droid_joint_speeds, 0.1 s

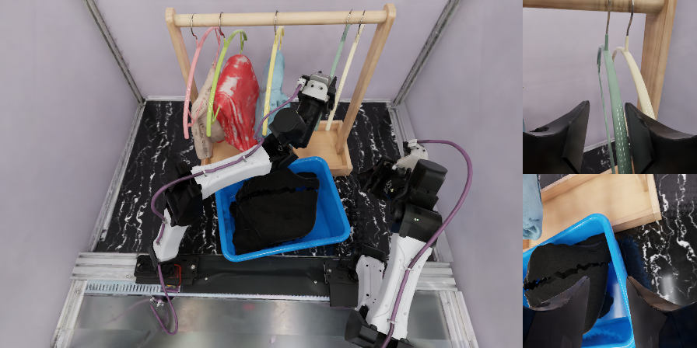R joints -21 37 58 -55 -28 12, 199 -288 285, 85 17 -49, -6 -90 -42, 40. L joints -59 119 109 39 -31 15, 392 -161 460, 82 -38 43, -42 -91 1, 39. Camera -194 -18 972, 50 3 -87, 3 -100 -1

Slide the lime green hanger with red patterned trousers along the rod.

[0.00, 0.00, 0.00, 0.00, 0.00, 0.00, 0.55, -0.13, -0.46, -0.24, -0.16, -0.20, 0.13, 0.55]
